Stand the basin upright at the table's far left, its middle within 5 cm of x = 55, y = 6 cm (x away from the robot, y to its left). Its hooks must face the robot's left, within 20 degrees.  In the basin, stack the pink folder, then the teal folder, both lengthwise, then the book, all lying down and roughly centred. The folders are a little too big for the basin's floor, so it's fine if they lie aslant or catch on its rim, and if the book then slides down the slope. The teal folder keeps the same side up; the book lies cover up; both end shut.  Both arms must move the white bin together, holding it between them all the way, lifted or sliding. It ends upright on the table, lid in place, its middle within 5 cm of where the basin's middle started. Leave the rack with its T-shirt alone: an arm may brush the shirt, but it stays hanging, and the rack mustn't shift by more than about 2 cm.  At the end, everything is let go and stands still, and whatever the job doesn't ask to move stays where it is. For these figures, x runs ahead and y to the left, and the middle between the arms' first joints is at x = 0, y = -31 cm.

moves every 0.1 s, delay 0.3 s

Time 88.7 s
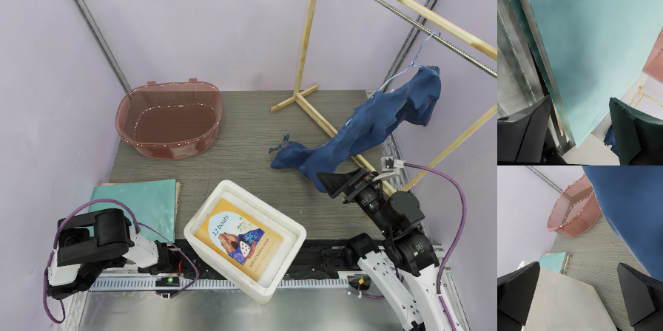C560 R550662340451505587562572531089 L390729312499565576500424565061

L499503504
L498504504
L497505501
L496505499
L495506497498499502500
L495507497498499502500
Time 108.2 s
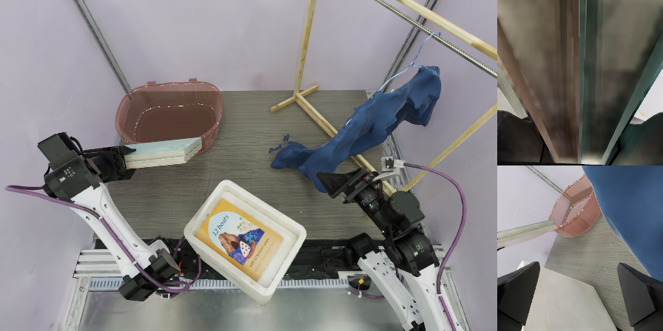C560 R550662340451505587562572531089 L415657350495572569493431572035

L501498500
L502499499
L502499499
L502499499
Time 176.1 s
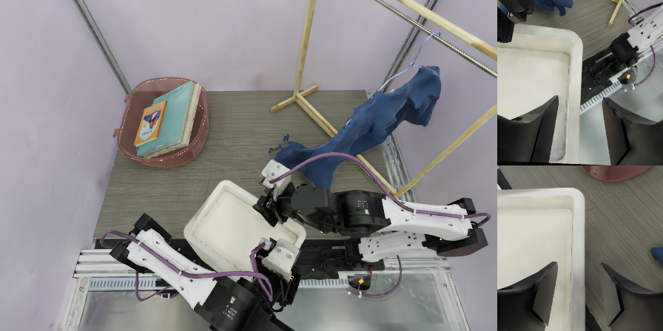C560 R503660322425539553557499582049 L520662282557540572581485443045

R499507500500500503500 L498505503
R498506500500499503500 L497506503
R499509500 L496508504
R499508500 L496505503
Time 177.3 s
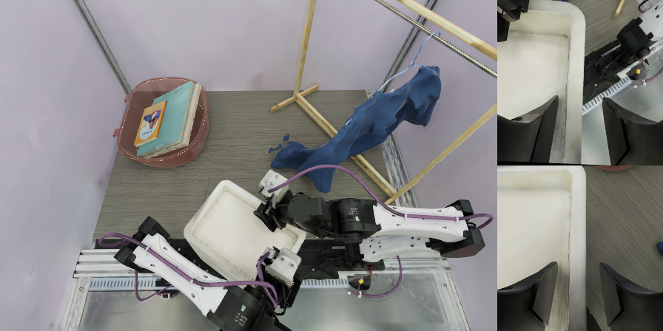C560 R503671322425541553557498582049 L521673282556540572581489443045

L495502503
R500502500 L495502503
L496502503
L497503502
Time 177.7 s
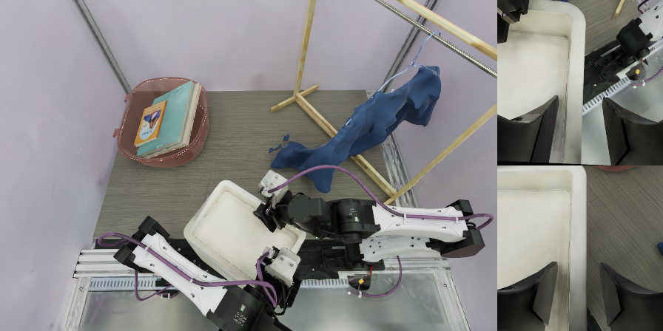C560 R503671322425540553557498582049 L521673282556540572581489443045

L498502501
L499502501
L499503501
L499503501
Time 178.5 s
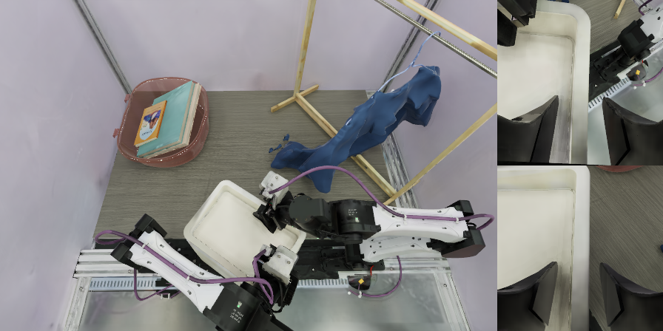C560 R503671321424539551555499583049 L520673282557540572581488443045

L500502499
L500502499
L500502499
L500502499
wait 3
R501501500500501500460 L500502499500500501460
R501501500500501500460 L500501499500500501460
R501500500500501500462 L502500499500500499466
R500500500500500500484 L503500499500499498485
R500500500500500500484 L503500499500499497485
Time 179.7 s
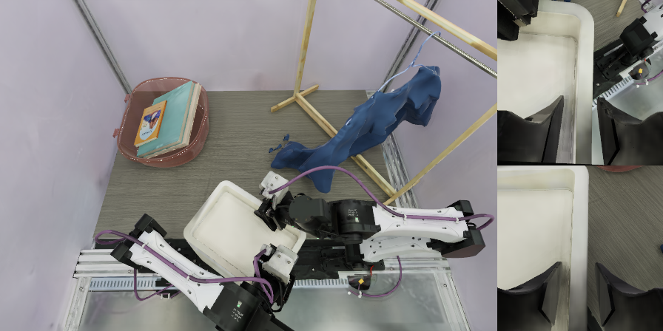C560 R503671321424540551555499583039 L519673283556541572581489443034

R500500500500500500484 L503500499500499497485
L503500499
L503500499
L503500499
L503500499
L503500499
L503500499
L503500499
L503500499
R500495500 L503495499
R500491500 L503491499
R500485500 L503485499
R500480500 L503480499499499497490
R501475501 L502475500499499495490
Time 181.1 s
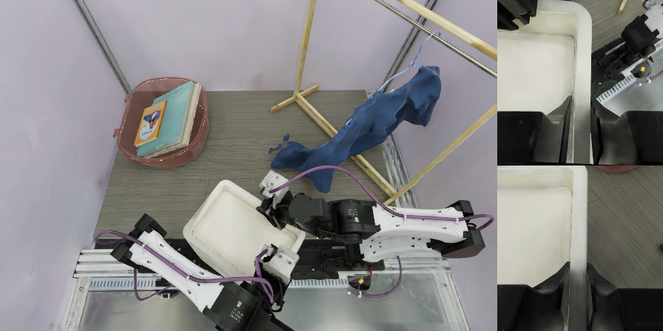C560 R503671322424539552556499583017 L519673283556541572581491442016

R501470502 L503470500498499493490
R502466504501501502490 L502468502498500492490
R501463505502501503490 L501466505499500493490
R499467505502502504490 L500471505501500494490
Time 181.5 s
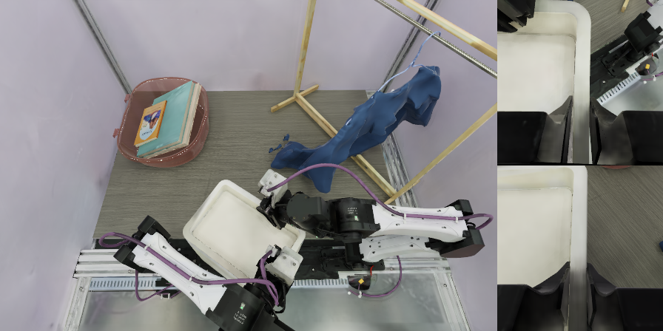C560 R503670321425542552557499582017 L519672282554543572581496441014

R498470505502502506490 L499475505502500494490
R498473505502502507490 L499479505503500495490
R498474505502501507490 L499481505504500495490
R498474505502501507490 L499481505504500495490
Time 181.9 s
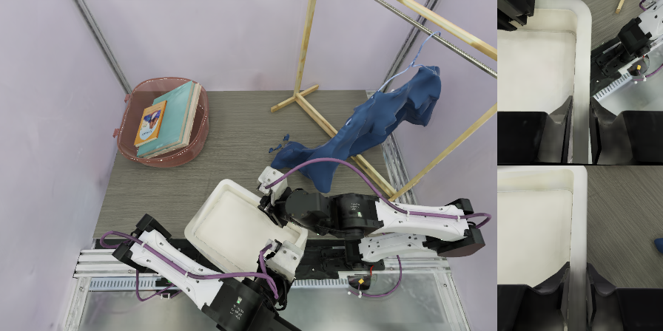C560 R504667321427545551556497583017 L520667282555545570581491442014

R498474505502501507490 L500481505504500495490
R497476504502501507490 L500482505504500495490
R496479503501501507490 L499485505504500495490
R496483502501501507490 L499488504503500496490
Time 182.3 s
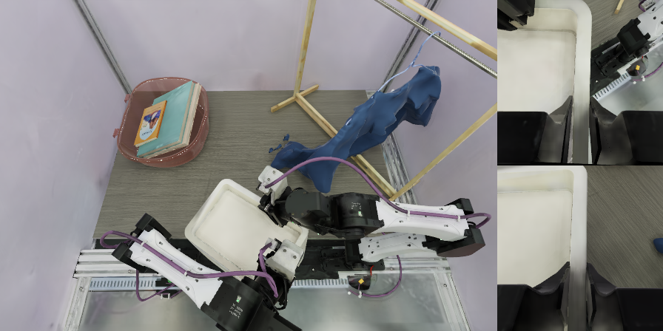C560 R504667321427545551556496583017 L520667282555545570581490442014

R496486500500501507490 L498490503502500496490
R496489499499501507490 L498492502501500496490
R495490499499501506490 L498492501500500496490
R496491499499500506490 L499493501500499496490
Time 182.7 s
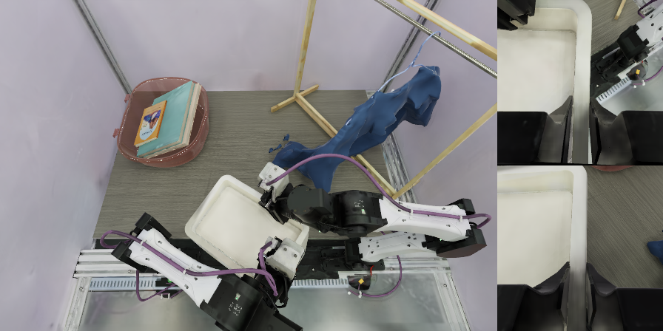C560 R504664323427544553556495582017 L520665283556543571581491442014

R496493498499500505490 L500495501500499496490
R497495498499500504490 L501496501500499496490
R498496498499500503490 L502497501499499496490
R498496499 L502497501499499496490
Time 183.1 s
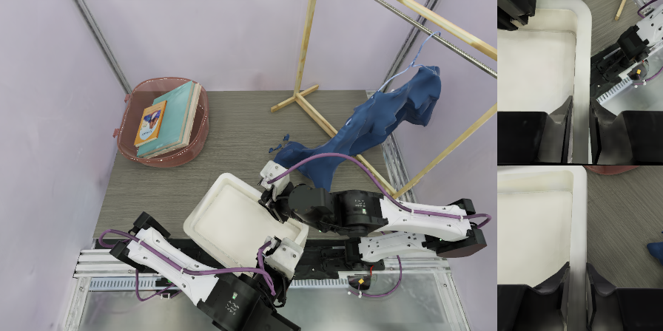C560 R504662323427542553557496582017 L519664284556543571580493441014

R499497499 L503497500499498496490
R499497499 L503498500499498496490
R499497499 L503498500499498496490
R501496508500503502490 L500496508499502497490
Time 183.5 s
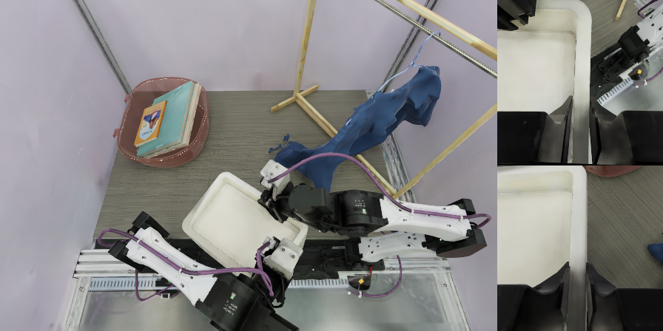C560 R503662323427541554558497581017 L519664284557542571580493440014

R503495517500506502490 L497494515499505497490
R504495527500510502490 L494494524499509498490
R505495534500512501490 L492493528499512500490
R506497538500513499490 L492496533498515501490
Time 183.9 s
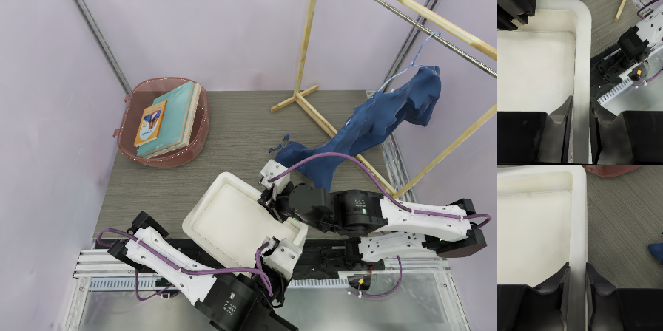C560 R504662324427541554559497581017 L519664284558541571579493440014

R507500540500513498490 L492498535498518503490
R508503542500513497490 L493500538499520503490
R509502543501514497490 L494500540500520504490
R507502531501509496490 L499500529501517503490
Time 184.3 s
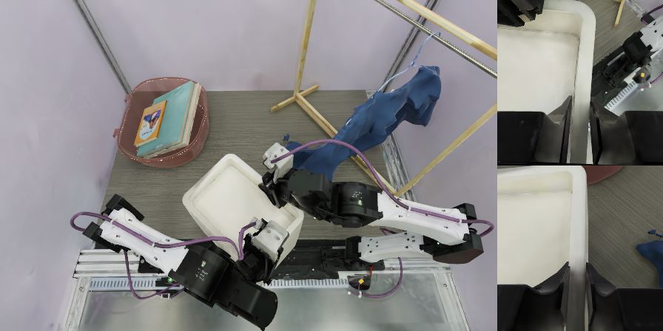C560 R505660335434539564570501572017 L514662294565539566573492432015

R507502530501509495490 L499500529501517503490
R508504533500510494490 L499501531501517502490
R507505528500508494490 L501501526501516502490
R505506530500508494490 L499502529502516503490
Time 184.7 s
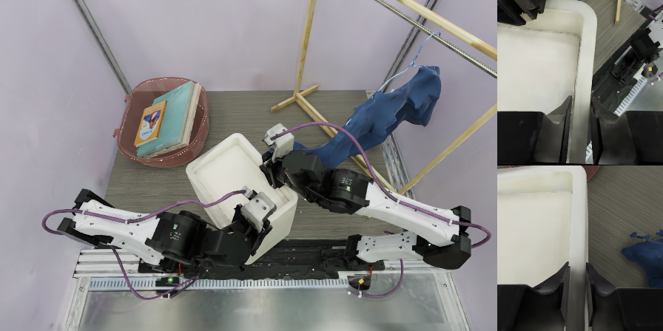C560 R506659348443538573580503560017 L509661306573541556563493423016

R507506533500509494490 L499503532502517503490
R508507527499508493490 L502503526502516502490
R505508530499508493490 L500504530502516502490
R507509532499508493490 L500505532502516502490
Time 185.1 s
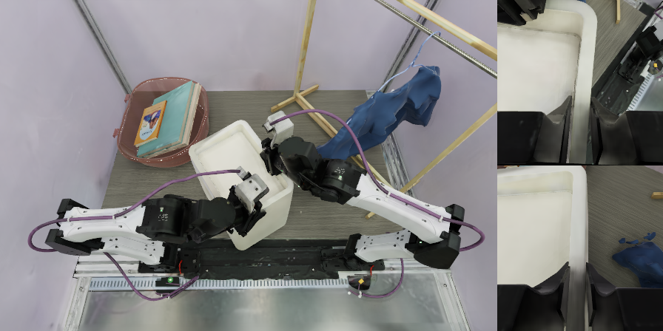C560 R507659358451537579585503552017 L505661316577541548555493417016

R508509527499507493490 L503505528502515502490
R507510530499508493490 L502505531503516502490
R508509532499508493490 L502505534503517502490
R509509528498507493490 L504504530503516502490
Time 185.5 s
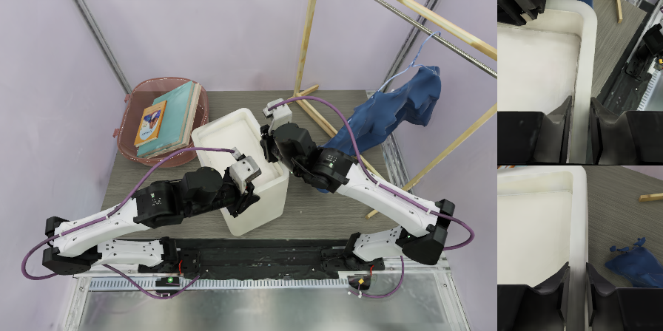C560 R507658368458537583590504544017 L502660326581541541548494413016

R509509532498508493490 L505504534503517502490
R510508533498509493490 L504502537503517502490
R510507528498508493490 L505502531503516502490
R509510531498508493490 L504504535503517502490
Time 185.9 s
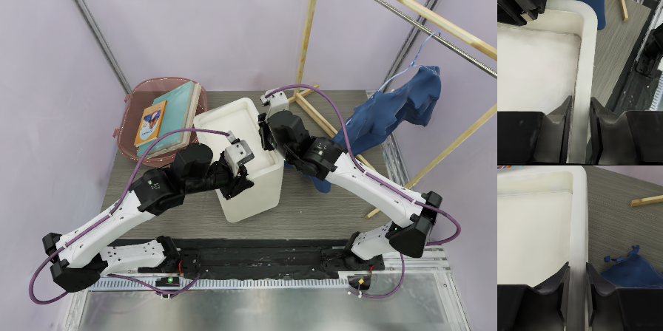C560 R507659377463537585592504538017 L498661336583541536542494410016

R509511532498508493490 L502505536503518502490
R509510528498507493490 L503504532502517501490
R508511531497508493490 L502505537502517501490
R507512533497507493490 L501505538502516500490
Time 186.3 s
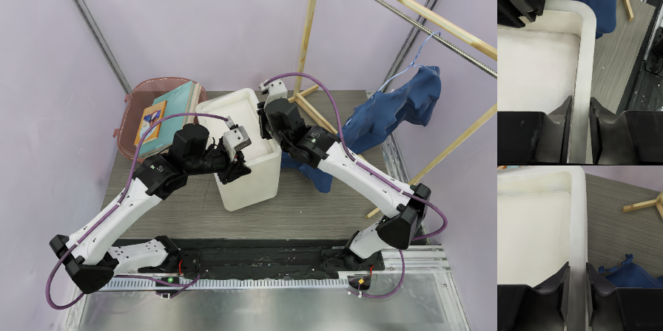C560 R507658386469537588595503532017 L497660346585542532537496407015

R507512528497507493490 L502505532502515500490
R508514531497507493490 L503506536502516499490
R508515532496507493490 L502507538502516499490
R508513527496506493490 L502505533502515499490
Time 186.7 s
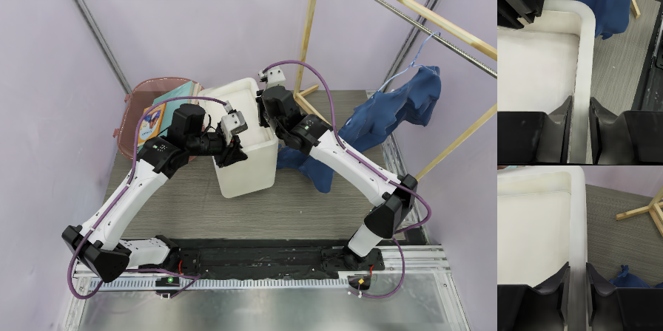C560 R507658395474537589596504527017 L495660355586543528532498405015

R508514531496506493490 L503505537501515498490
R508516530495506493490 L502507537501515498490
R507515533495506493490 L502506540500515497490
R507517534495506493490 L502508541500514496490
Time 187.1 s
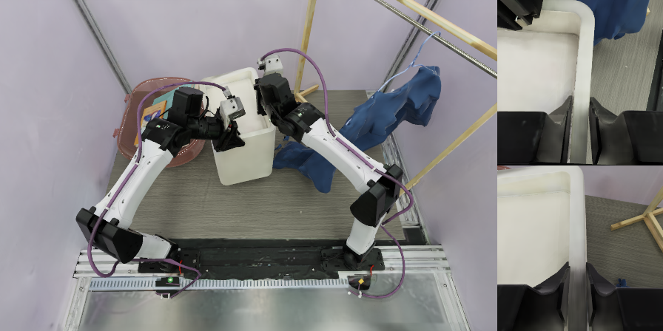C560 R507657407479536591598504522017 L493660367587544524527500404014

R507519530494505493490 L503509536500514496490
R507520526494504493490 L503509532499513496490
R508519523494504493490 L504508529499513496490
R507519521494503493490 L505509527499513495490
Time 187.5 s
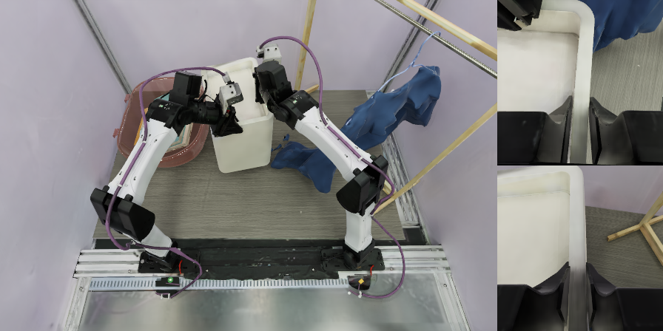C560 R507657417482535592598504518017 L491659378587544522524501403014

R507524516494503493490 L506513523499512495490
R507529513494502493490 L506517518499511494490
R507532508494502493490 L506521514498511494490
R506532508494502494490 L506521513499511494490
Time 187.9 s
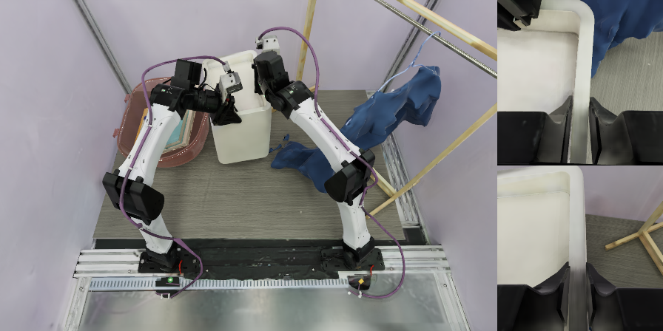C560 R506657427484535592599504516017 L490659388587546519521501402014

R506533506495502494490 L506523512499510493490
R506535504495502494490 L505525511500510493490
R505536503495502494490 L506526509500510493490
R507532500495502494490 L507522507500510493490
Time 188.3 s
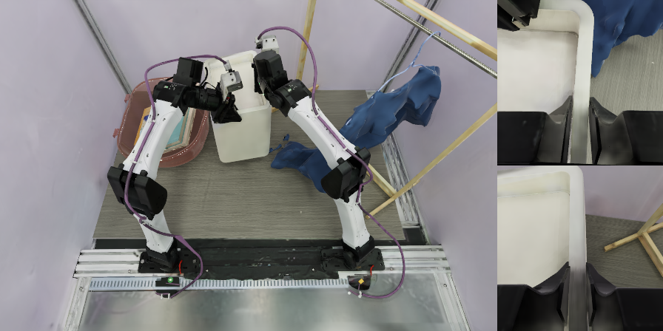C560 R507660430485536592599503515017 L490662391587547518520500402014

R509524499497502495490 L508515506502510492490
R510521499497502495490 L508513506503510492490
R511519497497503495490 L509512505503510491490
R513516496498503495490 L510508503503511491490
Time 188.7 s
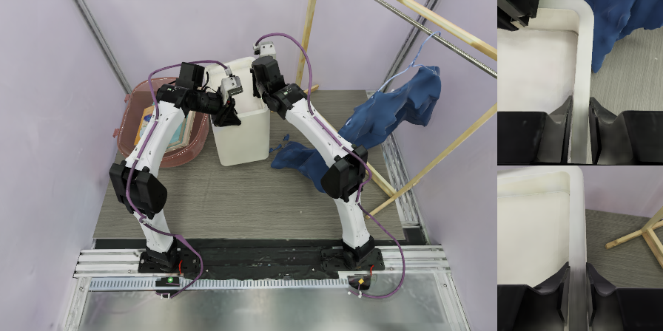C560 R505667431484538591599502516017 L489668392586548517521498402014

R513512495498503495490 L510504503504511490490
R513511493497503495490 L510502500503511491490
R513510492496503495490 L510500499502511490490
R513510492496503495490 L510500499502511490490
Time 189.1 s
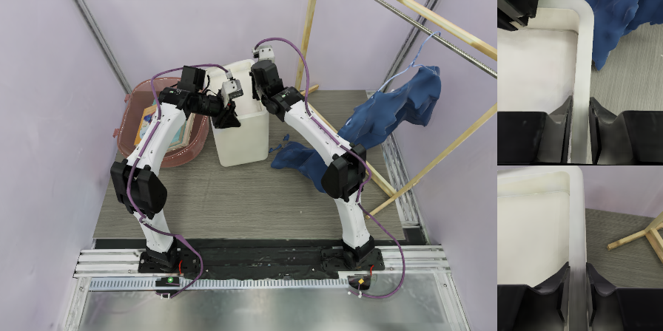C560 R505670432484538591599502516017 L489672393585549518521499402014

R513509491496503495490 L510500499502511490490
R513509491496503495490 L510499499501511490490
R512509491495503495490 L510498498501511490490
R511509492495502495490 L509498498500510491490
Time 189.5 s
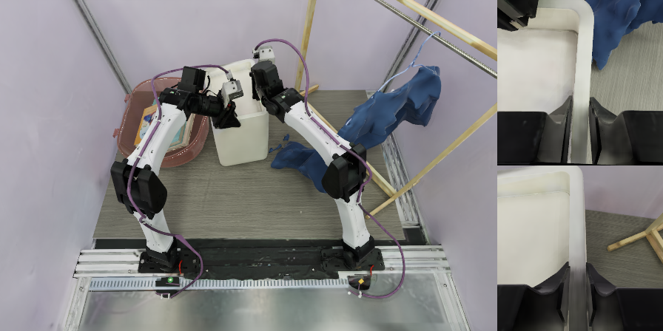C560 R505671433484537592599502516017 L489673394585549518521500402014

R508509494495501495490 L508498498500508492490
R506510494496500496490 L507498498500507493490
R503510495496499496490 L507499499500505494490
R501510496496499496490 L505499498500504496490
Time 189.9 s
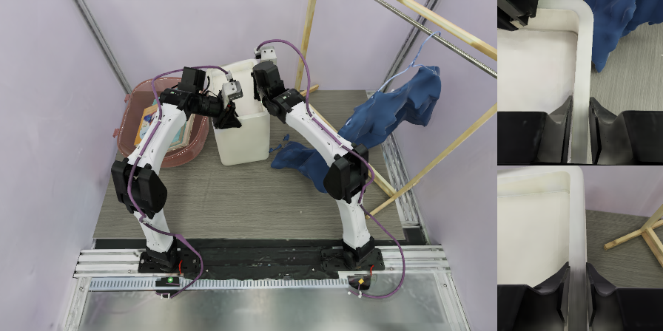C560 R507670432487537592599502514017 L490673393587547515517500401014

R499510497496498497490 L504499499500503497490
R499509498497498497490 L502499498
R497508498497497497490 L501499498
R496507498498497497490 L500498498
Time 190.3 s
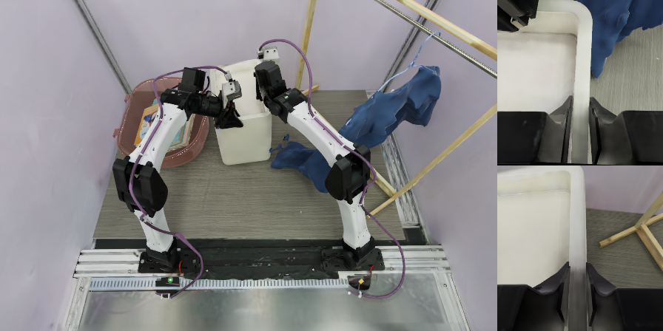C560 R509670431489538592599501511017 L491673393590543512513500401014

R496507498498497497490 L500498498
R496507498498497497490 L500498498
R496506498498497498490 L500498498
R497506498498498498490 L500498498
R497506499498498498490 L500498498
R497506499 L500498499
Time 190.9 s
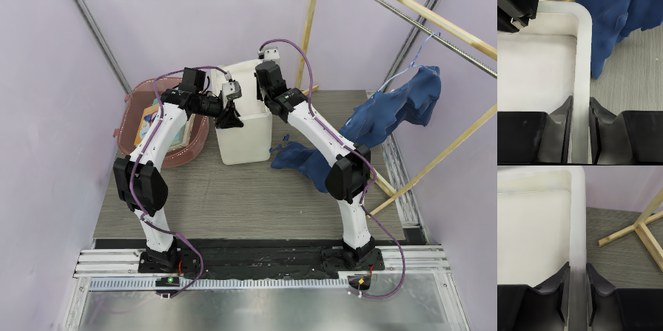C560 R510671431490539592599500511017 L491673393590541511512500401014

R497505500
R497505500
R497505501
R497505501
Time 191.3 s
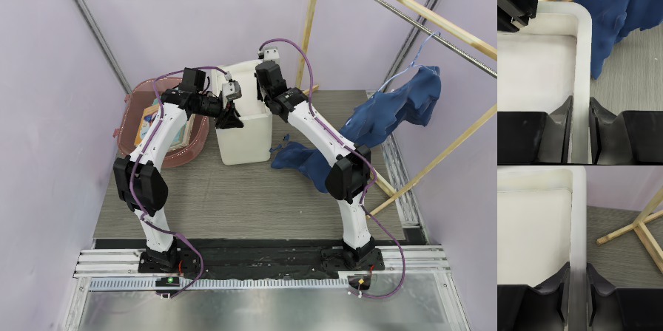C560 R510671431490539591599499511017 L491673393591541510511500401014

R497505501
R497504501500499500532 L500498500499499500534
R497504501500499500532 L500498500499499500534
R497503501500500500529 L500497500500499500531
R498500503501502503500 L500502496497500501500
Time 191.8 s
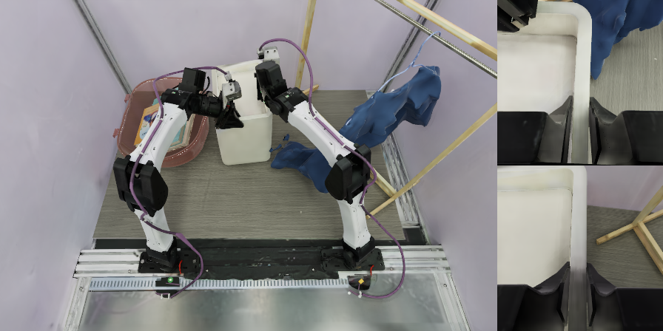C560 R510671431490540591599499512018 L491673393591541510511500401015

R501492503501503503500 L500498493495500502500
R502484503501503503500 L499490493495500502500
R503474497501503503500 L493481492495500502500
R504472490500503502500 L487479490494500502500
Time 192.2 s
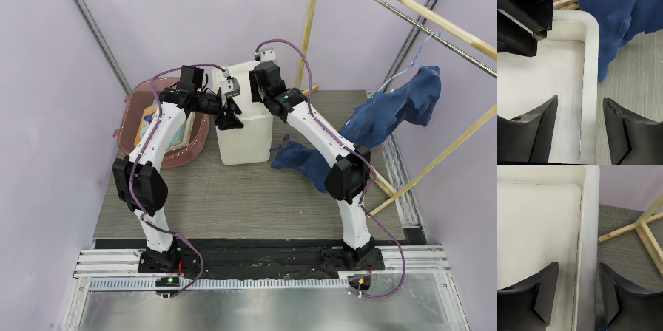C560 R508671430487541590599496516048 L491670395591540513512504401047

R506472479498503501500 L477479487492500502500
R506472472497503500500 L472479484491501502500
R507475464497502501500 L472485474491501502500
R508476459498501501500 L475492464491501501500
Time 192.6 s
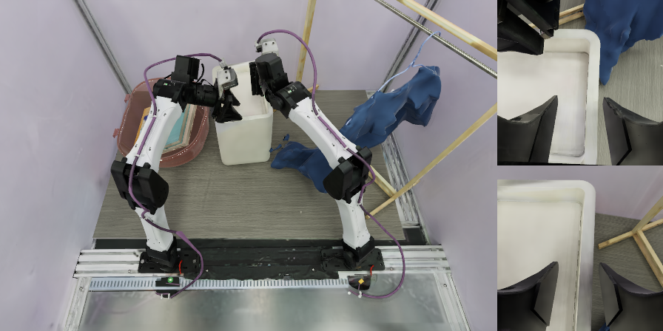C560 R508661429486538592599498516048 L489660396591539516514507401047

R510479461499501501500 L482500459490501500500
R512475458501500502500 L483495454493500499500
R513474460502500504500 L484488454496499498500
R513480463501500503500 L485487456497499498500
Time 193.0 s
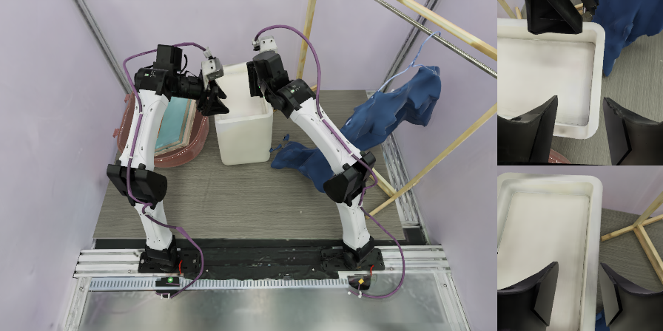C560 R507655419483540590598497519048 L479654395589541519518506402047

R510484476502501503500 L491491466497501498500
R509489480501502503500 L494498471496501498500
R509496483500502502500 L496505474494501498500
R509498483 L495507474494501498500
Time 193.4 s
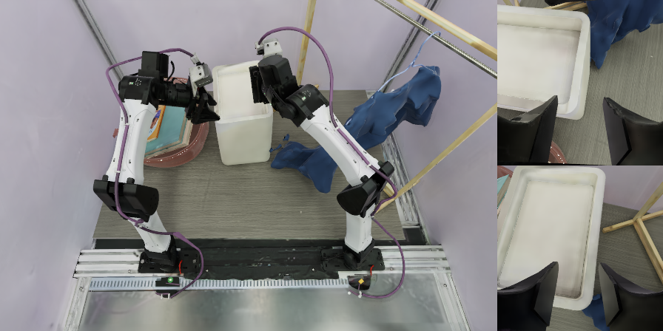C560 R508647407479539590597498524048 L473649386588541523522507403047

R509495483500502502500 L496501475496501498500
R510492485501502503500 L497498476497501498500
R510493486501503503500 L499499478497502498500
R510495488501503503500 L499502479496502498500
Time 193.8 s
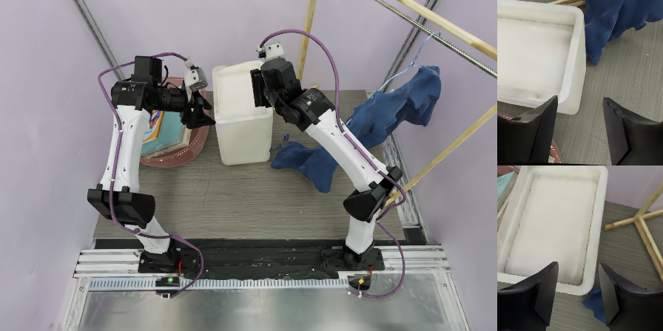C560 R509646403477539589597498526048 L471649382588541524524505403047

R508496489501503503500 L499504480495502498500
R508497490500503503500 L499505479495502498500
R507496492501503503500 L501504480495502498500
R507496495501503503500 L502504482495503498500
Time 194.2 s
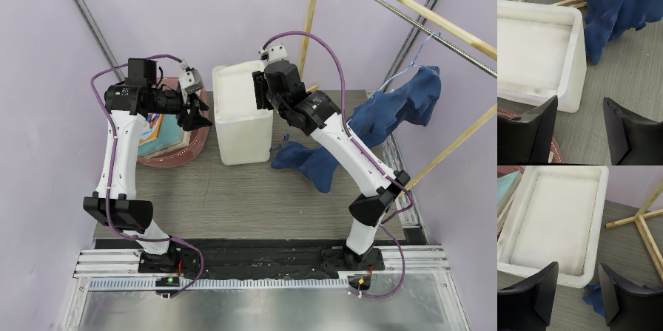C560 R510644399475538589596498527048 L469647379587541527526508404047

R507498496500504502500 L503504484495503498500
R507498498501504502500 L503505486495503498500
R507498499500504502500 L503505486495503498500
R507498499500504502500 L503505486495503498500
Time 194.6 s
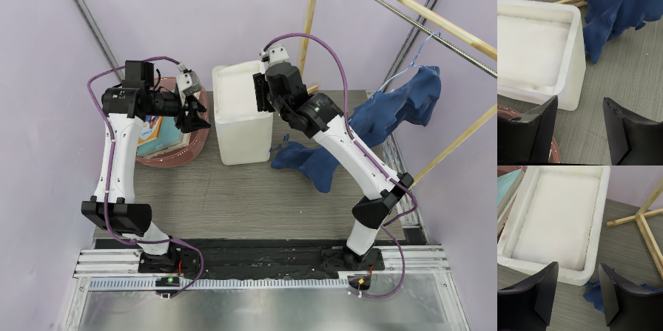C560 R510644397474538589596499528048 L468647378587541528527508404047

R506498499501503502500 L503505487495503499500
R505498499501503502500 L502502490497502499500
R504499499 L502501494
R501497501 L502500497
